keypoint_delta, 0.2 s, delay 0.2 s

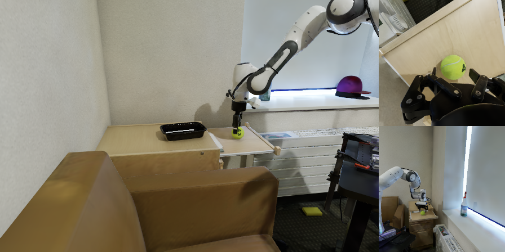R 249 421 1123, -1 100 -1, -36 -1 -93, 88. Camera 424, 0 33 94, 100 0 0

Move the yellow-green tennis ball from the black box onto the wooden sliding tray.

R503421498506499504503501496
